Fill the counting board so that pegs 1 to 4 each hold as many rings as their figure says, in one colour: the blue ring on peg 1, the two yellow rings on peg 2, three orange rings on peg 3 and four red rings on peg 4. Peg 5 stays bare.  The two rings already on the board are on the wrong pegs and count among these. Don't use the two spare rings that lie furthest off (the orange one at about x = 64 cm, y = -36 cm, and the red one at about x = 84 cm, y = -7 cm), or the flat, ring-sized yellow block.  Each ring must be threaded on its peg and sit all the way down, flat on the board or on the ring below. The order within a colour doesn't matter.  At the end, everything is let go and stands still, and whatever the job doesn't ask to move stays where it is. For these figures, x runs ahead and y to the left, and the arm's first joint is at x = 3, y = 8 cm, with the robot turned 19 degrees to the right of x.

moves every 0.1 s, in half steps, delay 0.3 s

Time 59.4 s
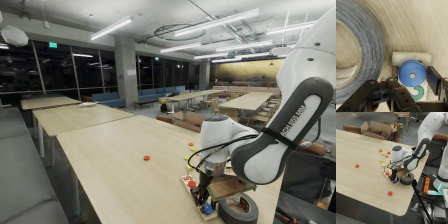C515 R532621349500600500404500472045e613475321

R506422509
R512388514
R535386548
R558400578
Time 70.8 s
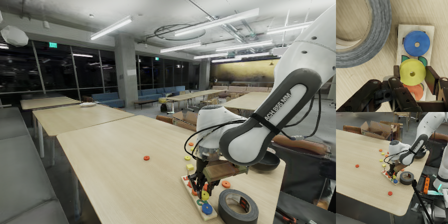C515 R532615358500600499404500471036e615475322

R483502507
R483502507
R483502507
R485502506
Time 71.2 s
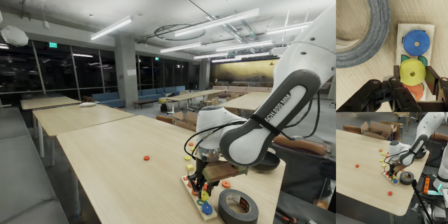C515 R531615359500600500404500471036e614475322

R485502506
R485502506
R485502506
R487502505
R488502503
R491502499
R495502498
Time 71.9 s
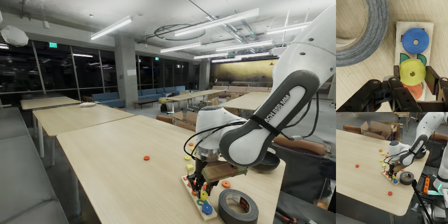C515 R531616359500600500404500472036e614475322

R497502497
hold
hold
hold
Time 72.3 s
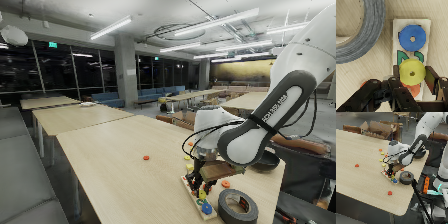C515 R530616360499600500404500472036e613475323

R499496503
R499494503
R501494502
R500494500
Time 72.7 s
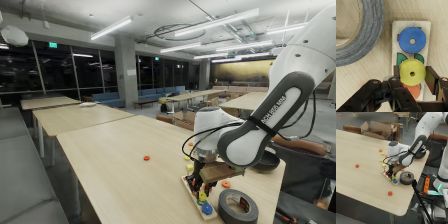C515 R529616359500600500404500472036e613475324

R500496500
R502496499
R502496499
R502496499
R502502499
R500510500
R500510500
R502516499
R501522497
R501522497
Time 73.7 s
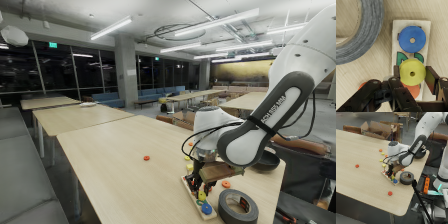C515 R529616360500600500404500472036e612475324

R503526497
R503528497
R504526498
R504522498
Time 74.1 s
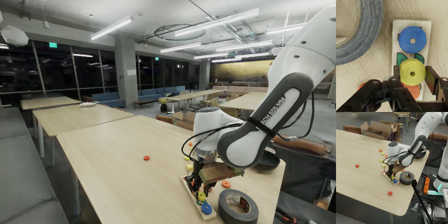C515 R529617360500600500404500472036e612476324

R504516498
R503514497
R503512497
R503510497
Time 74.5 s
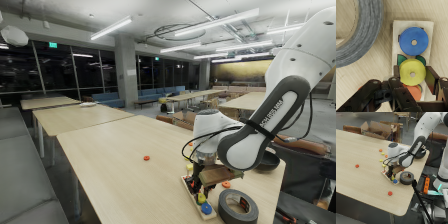C515 R529619360500600500404500472036e611476325

R502508499
R502504499
hold
hold
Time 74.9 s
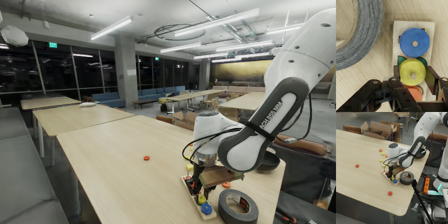C515 R529620359500600500404500472036e610476326

hold
R500500500499500498517
R500498500499500498517
R500498500499500498517
R500496500499500498511
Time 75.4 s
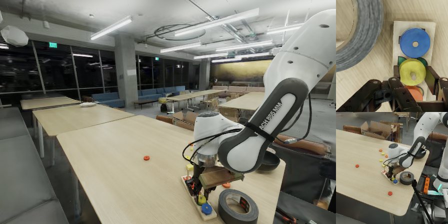C515 R529621359500600500404500472036e610477326

R500476500
R500456500
R501416513
R500380526
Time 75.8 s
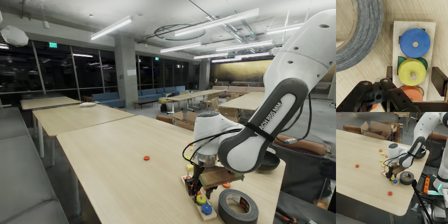C515 R529621359500600500404500472053e610476326

R500386569
R501408608
R501446640
R499476656
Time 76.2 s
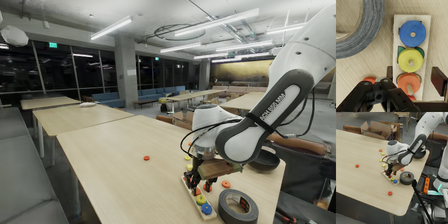C515 R529612362501600501404501473052e613475323

R495494662493498499500
R489504664493496499500
R483508666495496498500
R482506669495494498500
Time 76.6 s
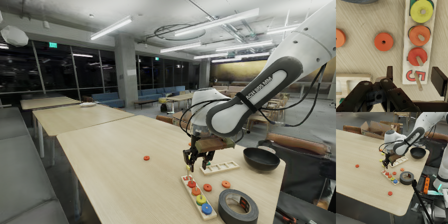C515 R530602382499600503403500474052e616475325

R482506667495494498500
R482504667495494498500
R481516650495494498500
R480530636495494498500
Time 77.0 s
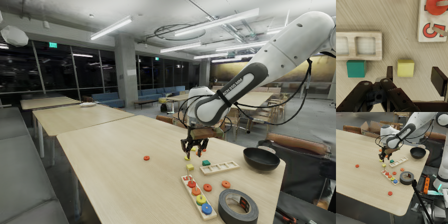C515 R530603407499600502403500475052e609479337

R481552596495494498500
R482566561495494498500
R485562532497494499500
R483550518
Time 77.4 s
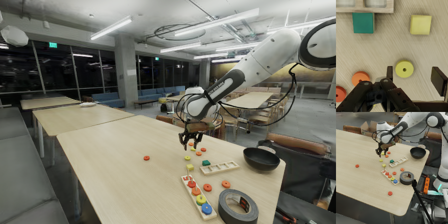C515 R530605429500600502403500475052e603486348

R486524512
R487506512
R489494509
R489490509
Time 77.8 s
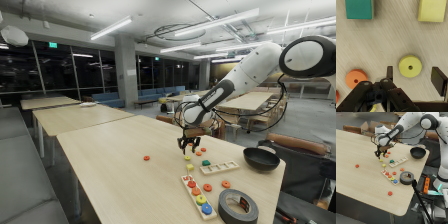C515 R529615433501600500403501475052e599492355

R490492508
R490492508
R493494505
R494498502
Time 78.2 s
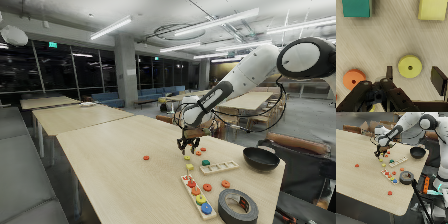C515 R529616434501600500403501475052e598492356

hold
hold
hold
hold
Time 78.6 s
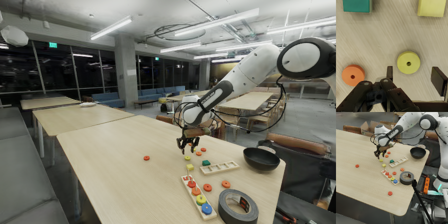C515 R528615435500600501404501473052e598492356

hold
hold
hold
hold
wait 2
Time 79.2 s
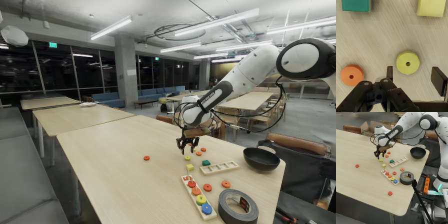C515 R527616435500600501404501472052e598493356

hold
R501516497
R503532497
R501544497
R500548500
R499540503
R500530504
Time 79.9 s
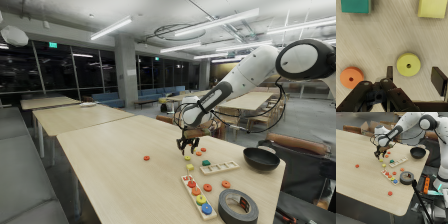C515 R528617434501600500404501473052e598493357

R500516504
R500506504
R498502505
R498500505
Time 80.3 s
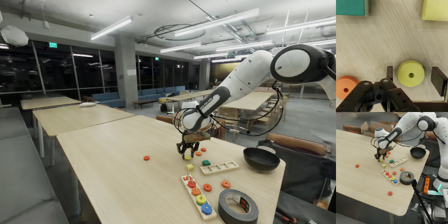C515 R528623434501600499404501473052e596496359

R500500504
hold
hold
R504504498
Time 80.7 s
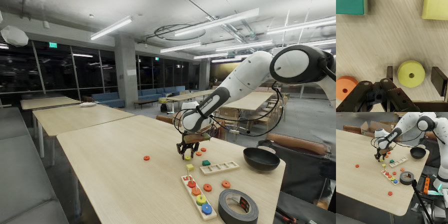C515 R528624434500600499404500473052e596496359

R504504498
R504502498
hold
hold
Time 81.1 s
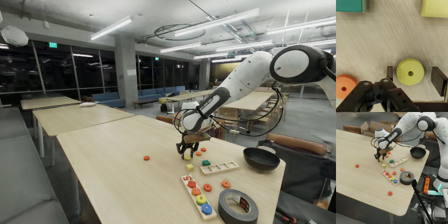C515 R527624434500600500404500473052e596496359

hold
hold
R499498498500500500460
R499498498500500500460
R499498498500500500460
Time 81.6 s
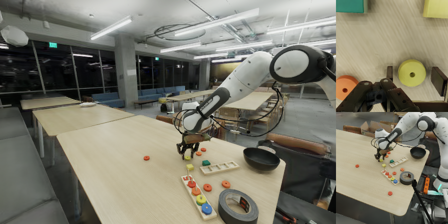C515 R528624434500600500404500473052e596496359

R499498498500500500460
R499498498500500500464
R499498498500500500464
R500498500500500500464
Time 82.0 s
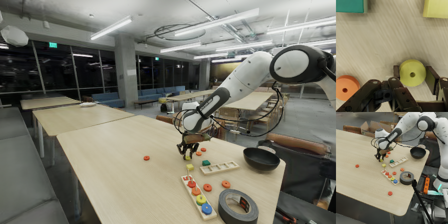C515 R528624434500600500404500473036e596496359

R502498499
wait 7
R499480498
R499462498
R500424496
R503392490
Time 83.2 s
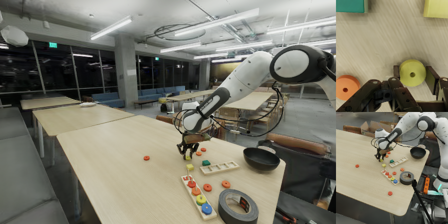C515 R528624435500600500404500473036e596495359

R505382453
R505386418
R507424374
R510460345
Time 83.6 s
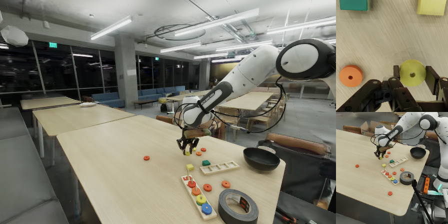C515 R527614435499600501404499473036e599492355

R515488330497504497490
R516500327
R515500334
R514498339
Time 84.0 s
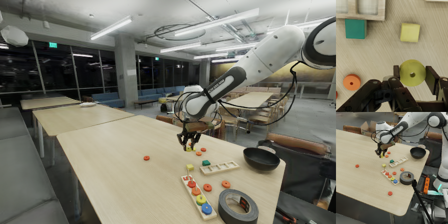C515 R526602419499600500404499471036e605483344

R512494339
R513492341
R511494347
R511496353504504500490
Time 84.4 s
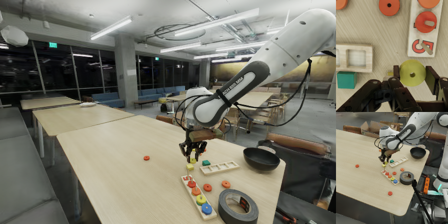C515 R527603393500600499404500471036e611478332

R509516378504504500490
R507536400503506501490
R503552438503506501490
R501562470
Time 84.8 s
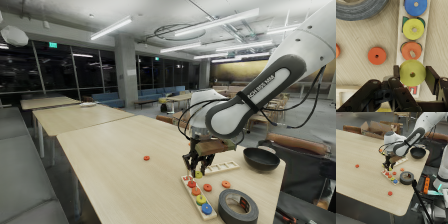C515 R528603369500600499404500471036e617474322

R496554491
R489546500
R486532503
R485520506
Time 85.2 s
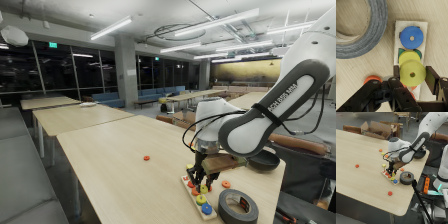C515 R531609359500600499404499472036e618474319

R485514506
R486510508
R486510508
R486510508
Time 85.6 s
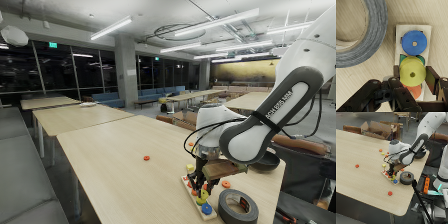C515 R531614358499600499404499472036e616475321

R486512508
R486512508
R486512508
R488512507
R488512507
R488512507
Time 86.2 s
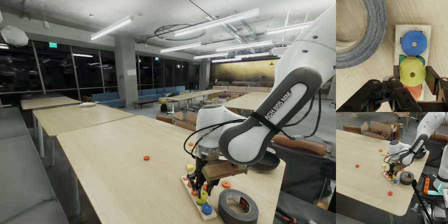C515 R531614358499600499404499473036e615475322

R488510507
R488508507
R488508507
R489508509
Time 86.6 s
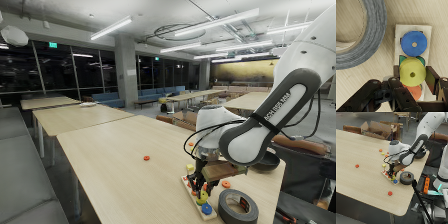C515 R531615358499600499404499473036e615475322

R488508507
R487504505
R490502506
R493502505
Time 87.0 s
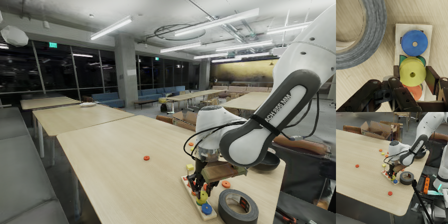C515 R530615358500600500404500473036e614475322

R498502505
hold
hold
hold
